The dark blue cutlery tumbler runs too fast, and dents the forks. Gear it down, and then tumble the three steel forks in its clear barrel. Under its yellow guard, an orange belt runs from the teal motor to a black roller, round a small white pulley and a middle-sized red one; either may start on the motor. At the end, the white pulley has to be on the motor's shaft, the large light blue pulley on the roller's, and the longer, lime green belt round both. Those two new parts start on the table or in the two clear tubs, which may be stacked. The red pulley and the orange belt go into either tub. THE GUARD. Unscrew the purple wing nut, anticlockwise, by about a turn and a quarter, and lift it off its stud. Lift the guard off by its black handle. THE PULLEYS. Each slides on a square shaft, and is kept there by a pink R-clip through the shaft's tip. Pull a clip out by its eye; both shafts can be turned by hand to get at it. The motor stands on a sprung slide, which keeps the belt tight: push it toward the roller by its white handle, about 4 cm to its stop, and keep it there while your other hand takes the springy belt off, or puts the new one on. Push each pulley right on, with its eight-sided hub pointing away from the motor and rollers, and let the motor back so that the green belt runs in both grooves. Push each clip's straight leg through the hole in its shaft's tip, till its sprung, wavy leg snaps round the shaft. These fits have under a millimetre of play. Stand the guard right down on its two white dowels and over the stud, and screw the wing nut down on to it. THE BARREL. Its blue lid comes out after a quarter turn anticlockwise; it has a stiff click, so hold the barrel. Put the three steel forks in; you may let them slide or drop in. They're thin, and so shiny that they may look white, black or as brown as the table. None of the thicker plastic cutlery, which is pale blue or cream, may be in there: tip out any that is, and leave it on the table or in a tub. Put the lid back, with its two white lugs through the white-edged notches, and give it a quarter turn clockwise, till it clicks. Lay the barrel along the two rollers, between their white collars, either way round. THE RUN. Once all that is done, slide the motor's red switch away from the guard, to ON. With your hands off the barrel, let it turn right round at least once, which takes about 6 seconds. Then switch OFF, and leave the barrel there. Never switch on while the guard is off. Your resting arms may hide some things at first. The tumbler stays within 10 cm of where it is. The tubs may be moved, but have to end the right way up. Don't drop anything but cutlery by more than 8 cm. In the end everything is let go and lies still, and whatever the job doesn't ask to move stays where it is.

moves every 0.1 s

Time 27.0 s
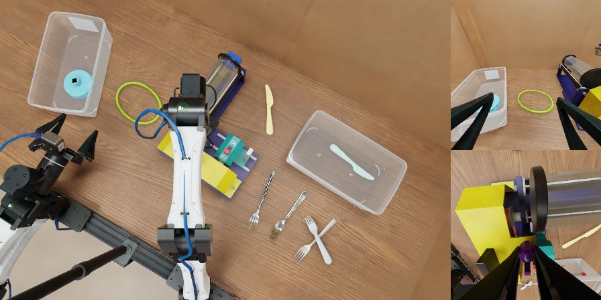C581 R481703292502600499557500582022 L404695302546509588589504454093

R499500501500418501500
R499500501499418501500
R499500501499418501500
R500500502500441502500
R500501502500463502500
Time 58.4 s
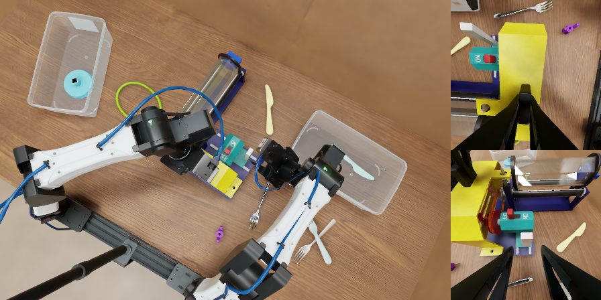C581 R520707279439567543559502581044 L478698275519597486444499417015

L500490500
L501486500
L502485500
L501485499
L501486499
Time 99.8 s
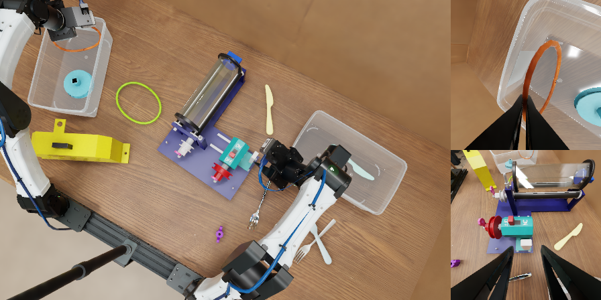C581 R522703278439567542558502581043 L380716384491592538523539411006

L500518503497502498494
L500518502497502498494
L500515503498502498494
L499507503
L498501502
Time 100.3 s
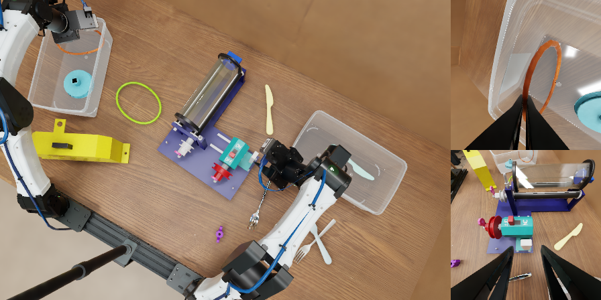C581 R522703278439567542558502581043 L381721384493593535522536409006

L498499502
hold
hold
hold
hold
R486496495499500500477 L500499500500500500518
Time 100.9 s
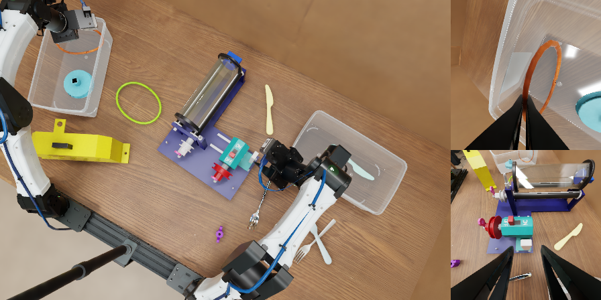C581 R522703278439567542558502581038 L381721384494593536522536409008

R473492489497499499477 L500499500500500500518
R461488483496498499489 L500499500500500500513
R455481481497498497500
R454480480497498496500
R458483479495499496500
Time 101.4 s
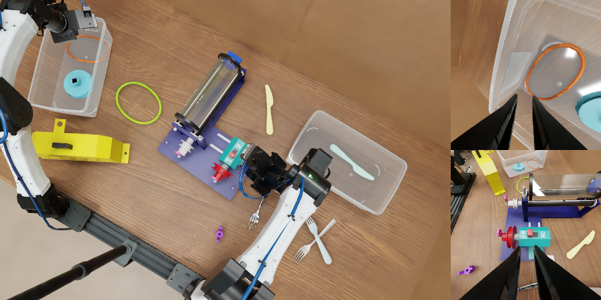C581 R509698273438568539556503583021 L381721384494593536522536409023

R458488479494500496500 L500491497
R457491479493500496500 L501484494
R458491479493500497500 L502477493
R457495485492501494500 L504468492503499500536
R456500491492502491500 L506460492505499500536
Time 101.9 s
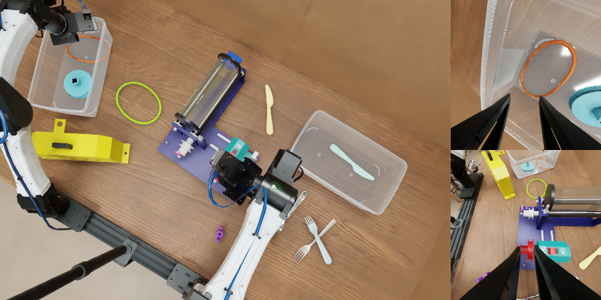C581 R492693269441573535554503584021 L380721381493595531522532408051

R457504493490503491500 L507454490507499500516
R463509498489505489500 L514451482509498500500
R469515505488506487500 L520455471510497499500
R471519509488506486500 L526461466510496499500
R482516505490506489500 L522470473507496499500
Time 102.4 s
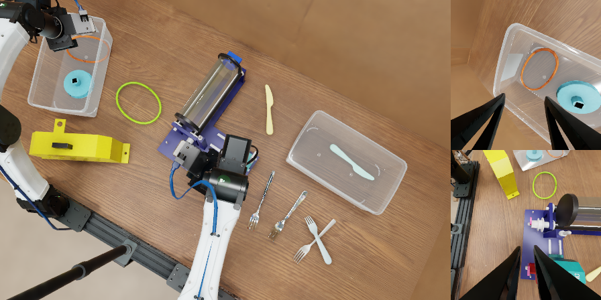C581 R476695272451583526553504585021 L386709373495592539523539411059

R487517510491507488500 L520478472507495497500
R487518517492507486500 L520484468507494494500
R481518523493505484500 L522486459507493492500
R488513518495505487500 L520483469507494493500
R494513514497505489500 L521483469506494492500
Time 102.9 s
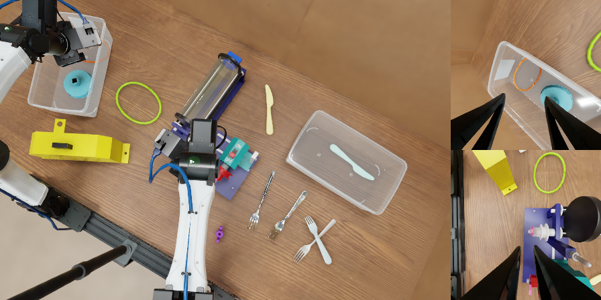C581 R468702278463591518555506583021 L393706362500589545530543415059

R496514513499505490500 L523488466506494489500
R492516514499504491500 L528492459506494487500
R494513510499503493500 L524491468505496489500
R498507506500503495500 L524490468505495488500
R501501505501503496500 L524492465505495487500
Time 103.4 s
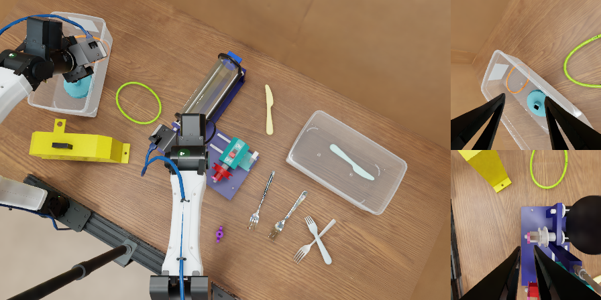C581 R466707281469594516558505581021 L400705351508585551539545420059

R500499504501502497500 L528494457505495485500
R500499503502501497500 L523492468504495488500
R499499503502501497500 L522493468504495488500
R500500502501501497500 L523496466505494487500
L526497457505494486500
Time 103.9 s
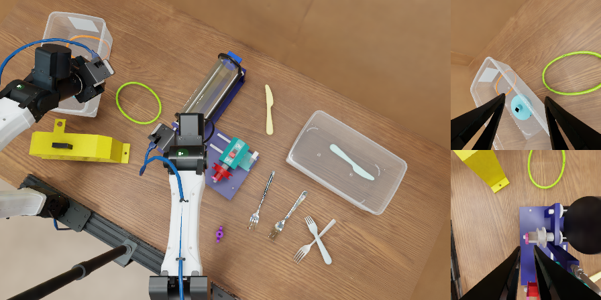C581 R466707282471594517559503581021 L410704338519580557548543423059

L518495468503494489500
L516495469503493489500
L518498468504493488500
L521499460505493487500
L513497471504493490500
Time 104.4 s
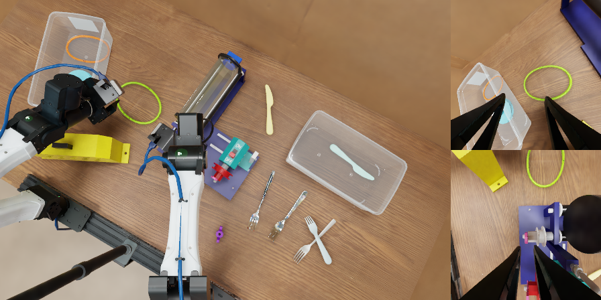C581 R466708282472594518559502580021 L421703325530573561555539426059

L511497472504491490500
L513499470505491489500
L517500462505491487500
L508499473504491490500
L507499475504489490500
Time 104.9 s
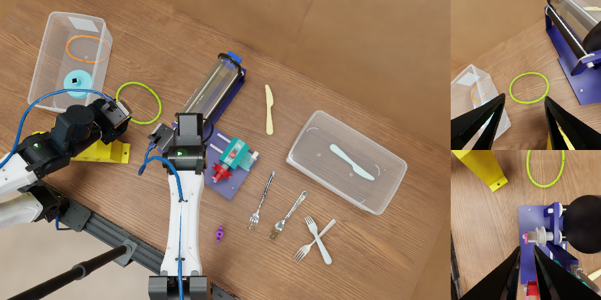C581 R466708282472594518559502580021 L429702313538566565562534429059

L510499473505489489500
L514499466505490487500
L505499477504489489500
L504498478505488489500
L507498475506488488500
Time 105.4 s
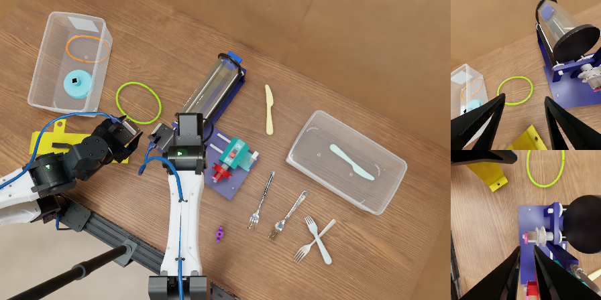C581 R466708282472594518559502580021 L438702300544557569568529433059

L511499468506489487500
L502499480505488489500
L501505482504488489500
L504509478505488488500
L509514471504489487500
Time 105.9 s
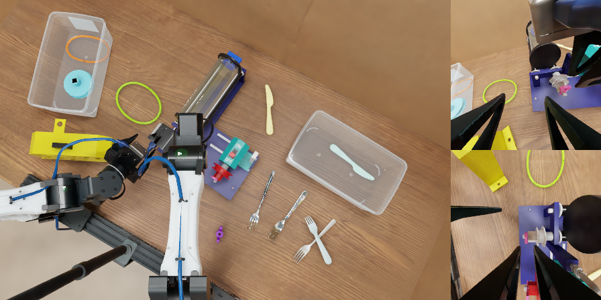C581 R466708282472594518559502580021 L447703287550546574575521437059

L501511481504490491500
L497516486503490490500
L499521486502491488500
L501532480501493489500
L496526486501493494500
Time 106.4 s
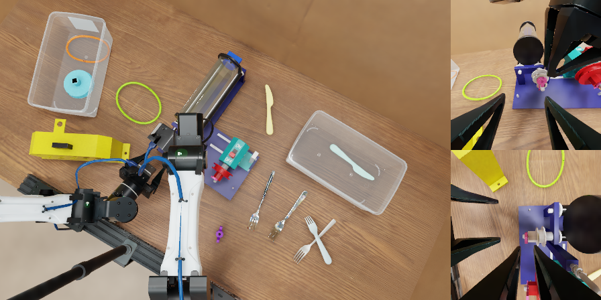C581 R466708282472594518559502580021 L453711278553539576579510440059

L494525489501494494500
L497522491501494491500
L496528490500495493500
L493526491500496496500
L492519493501496496500
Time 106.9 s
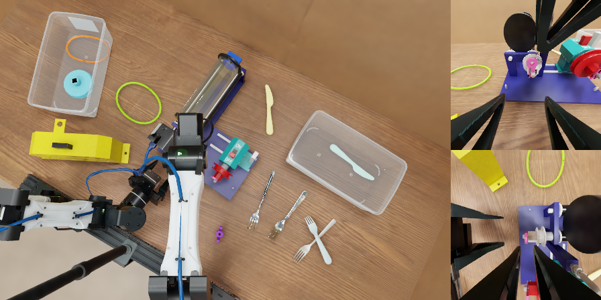C581 R466708282472594518559502580021 L457721274555535576581501441059

L495511498501496497500
L497507502502496499500
L499502504502496498500
L501499504502496498500
L504498504502496498500
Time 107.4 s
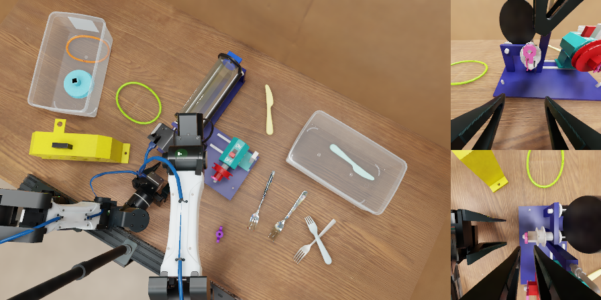C581 R466707282472594518559502580021 L458725273555535576581500441059

L506496505502496497500
L506496506501496497500
L502495506502497498500
L500494505502497498500
L499495503502497499500
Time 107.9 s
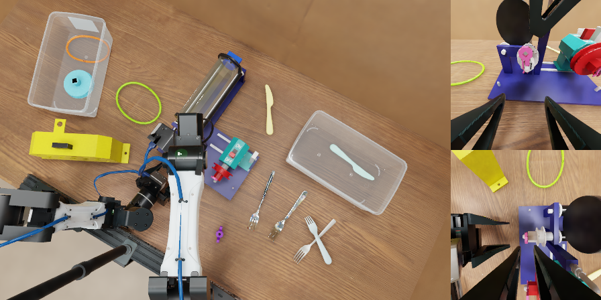C581 R466707282472594518559502580021 L460725274555533577582499442059

L498496503
L499495503
L498495503
L498496503
L497497503
L498497502
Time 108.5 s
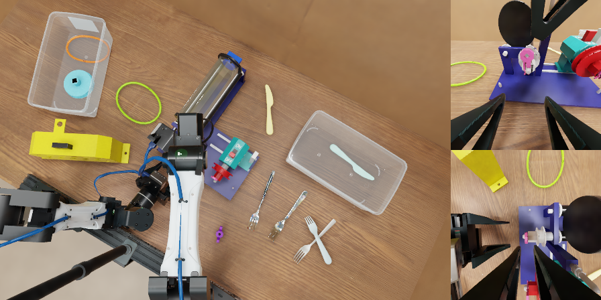C581 R466707282472594518559502580021 L460725274553532578583499444059

L499498501
hold
hold
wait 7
R499503501
R497506501501500500500
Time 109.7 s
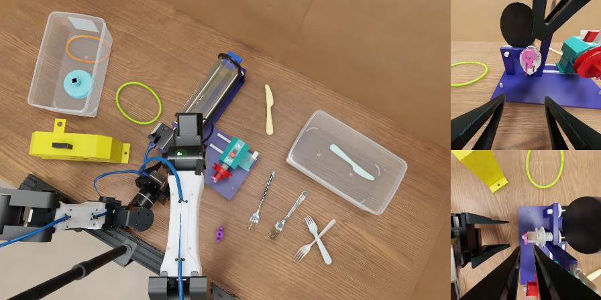C581 R466707283472594519559501581021 L459725275553532579583500444059

R497508500
R497512496
R498515495
R498516495498501501500
R498517495497501501500
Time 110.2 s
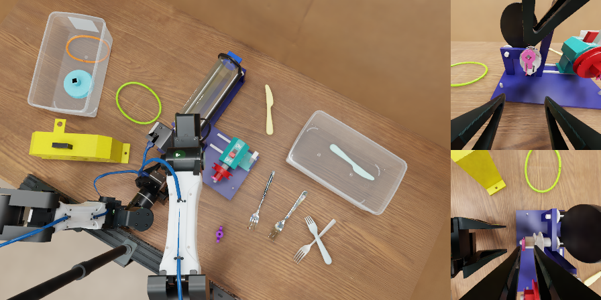C581 R465709284472593522558499581021 L460724275553532579583499444059

R498517494496501500500
R497516496496501500500
R497518496496502500500
R498520496495502500500
R499522495494502500500
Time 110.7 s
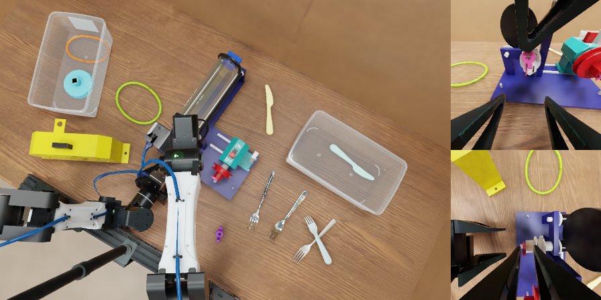C581 R463710285471593524558497582021 L460724275553532579583499444059

R500521494494502500500
R501521493494502500500
R501520493494502500500
R501518493494502500500
R501517494494502500500
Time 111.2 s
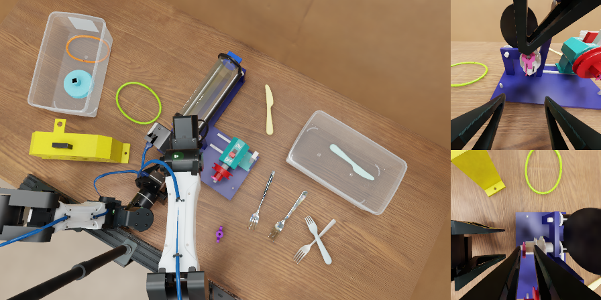C581 R463712285471593524558497581021 L460724275553532579583499444059

R501517494494502500500
R501515495494502500500
R501513496495501500500
R501508497
R500503498
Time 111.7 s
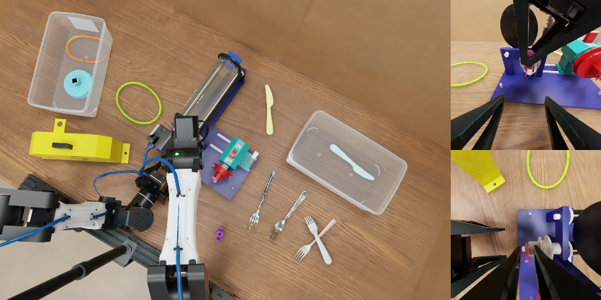C581 R463715284471594520559501581021 L460724275553532579583499444059

hold
hold
hold
hold
hold
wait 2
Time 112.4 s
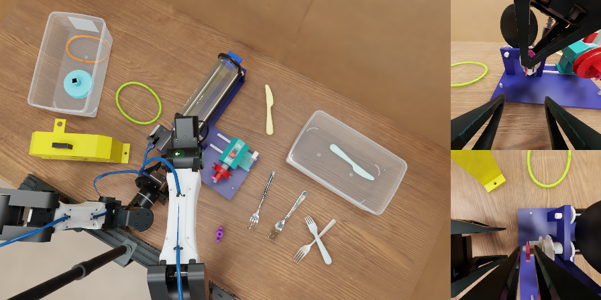C581 R463716283471594519559502581021 L460724275553532579583499444059

R500499501501500500478
R500499501501500500478
R500499501501500500495
hold
hold
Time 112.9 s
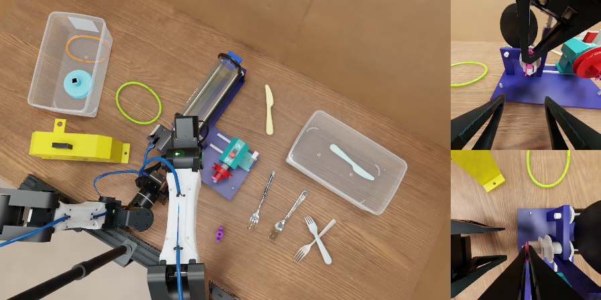C581 R464716284472594519559501580004 L460724274553532579583499444059

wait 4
R500496500
R500492500
R500489500
R500486500
R500482501
R500479501
R502477502
R503475502
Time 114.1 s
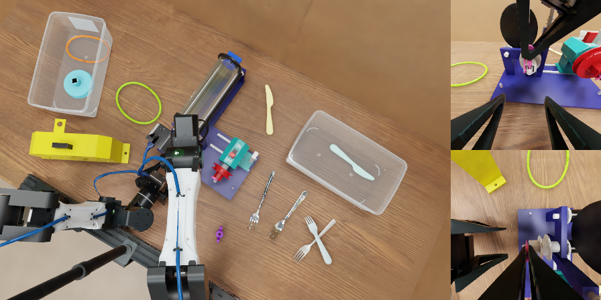C581 R463714284471594519559502581004 L460724274553532579583499444059

R503475501
R503476501
R503479501
R502482501
R502483502503500500496
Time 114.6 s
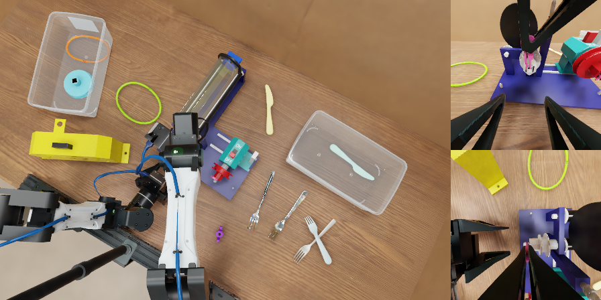C581 R463711283471594518559503581004 L460724274553532579583499444059

R502483502503500499496
R502483502503500500496
R503484504504500500496
R502484508506500499496
R502486507505500499496
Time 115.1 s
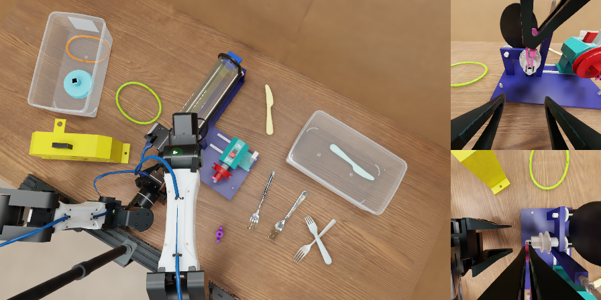C581 R463709282471594517559503581005 L460724274553532579583499444059

R502491504503500500496
R502497502
R502501500
R502502500
hold
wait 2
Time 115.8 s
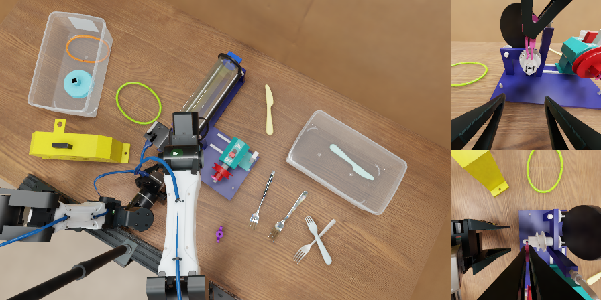C581 R464707283471594519559501581005 L460724274553532579583499444059

hold
R500491500
R500480500
R511476495
R521478487
R520485486
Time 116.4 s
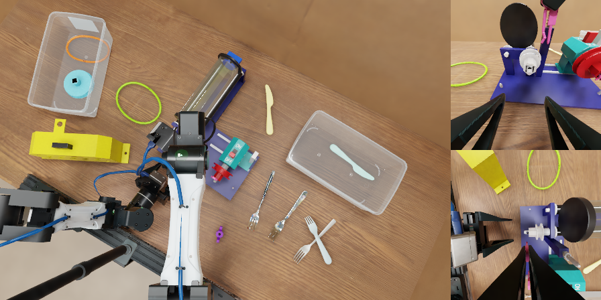C581 R469700280472594518561503580005 L460724274553532579583499444059

R521487484503499500496 L505496505497501505485
R523492478 L509493510494501509485
R527496473 L515486513491500506492
R528500470498498501496 L518487512492500501500
R523503472498497501496 L515492510494501500500
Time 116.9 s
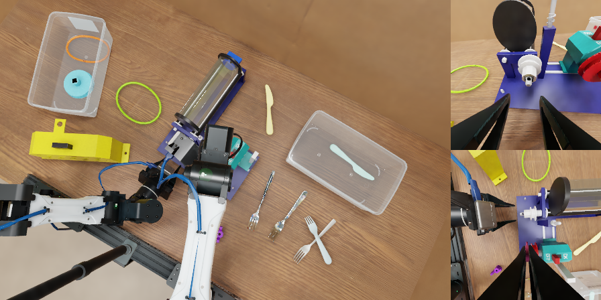C581 R481693273473594522562499579005 L463722279548543576583507444044

R519505475497496501496 L511498509495501501500
R514505478497496501496 L508499508497501501500
R508506483498497502496 L508497506498500500500
R502507488498497502496 L508498508
R497508491497498502496 L508499510
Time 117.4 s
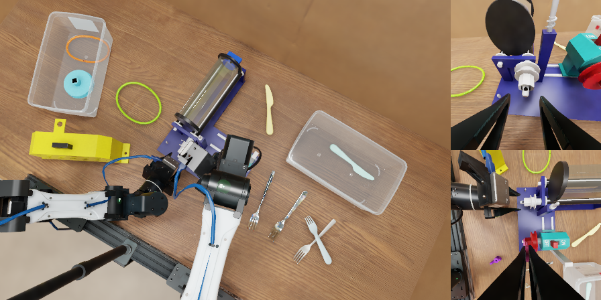C581 R487692268473594522560498580005 L465721281548547575583505444044

R495509492497498502496 L507501511
R496509493497499502496 L505503507
R496509493497499502496 L506504506
R496509493497499502496 L506506507
R496507494497500502496 L507506509
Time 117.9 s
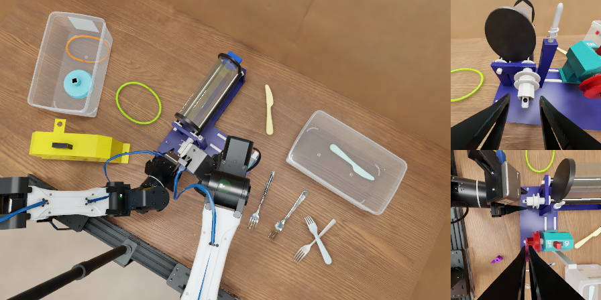C581 R487693267472594520559500581005 L467719284548546575583503444044

R498504497 L507507509500501503500
R499502498 L505507507500501503500
R499502499 L504507504500501503500
L502508502501501503500
L502508502501501503500
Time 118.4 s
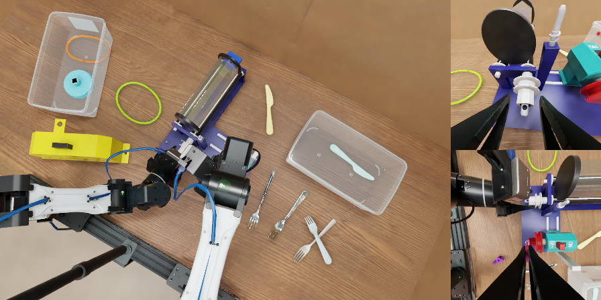C581 R486694266471594519559502581005 L469719285548546574583503444044

L501508502501501503500
L501509502501501503500
L501507502
L500504501
hold
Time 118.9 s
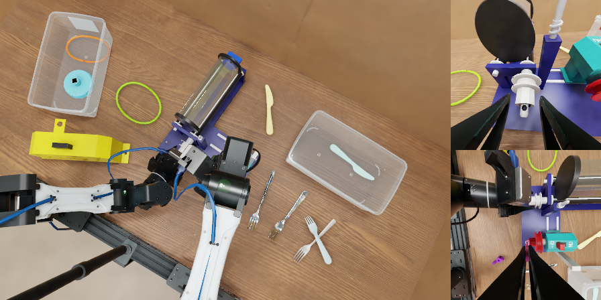C581 R486694266471594519559502581005 L469721286548547574582506443044

hold
hold
hold
L500500500500500500495
L500500500500500500495
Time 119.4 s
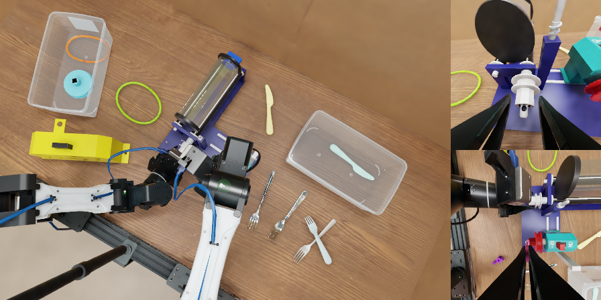C581 R486694266471594519559502581005 L469721286548547574582505443040

L500500500500500500495
L500501500500500501495
L500501500500500501495
L500500500500500500495
L500499500500500500495
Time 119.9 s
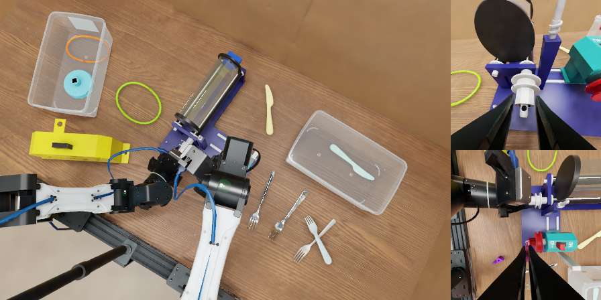C581 R486694266471594519559502580005 L469721286548547574582506443031

L500499500500500500495
L500499500500500500495
L500499500500499500495
L500499500500500500495
L500499500500499500495
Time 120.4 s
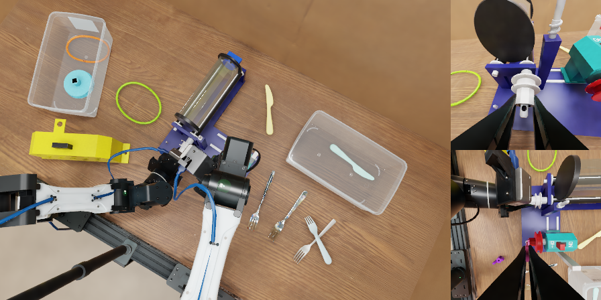C581 R486694266471594519559502580005 L469721286548547574582506443024

L500499500500500500495
L500499500500500499495
L500499500500500499509
hold
hold
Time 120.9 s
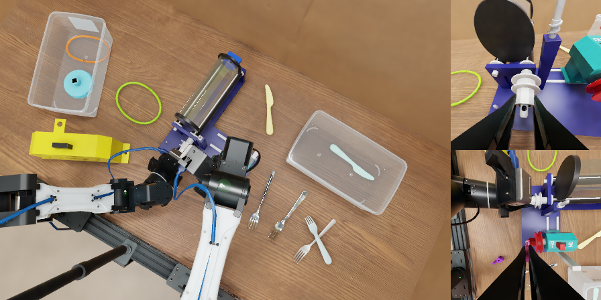C581 R486694266471594519559502580005 L469721286548547574582506443024

hold
L497500495
L495500490
L492500486
L489500484
L487500481
L486500480
L487500480
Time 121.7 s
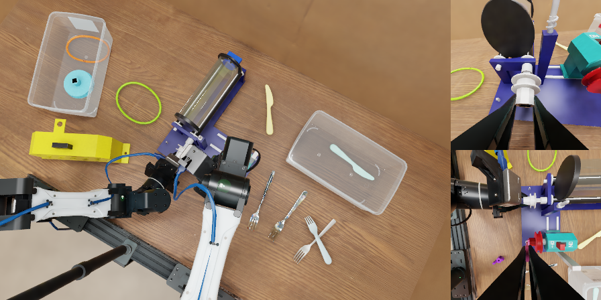C581 R486694266471594519559502580005 L466721282547547575583507444024

L487500481
L487500482
L488500483
L489500485
L489501486
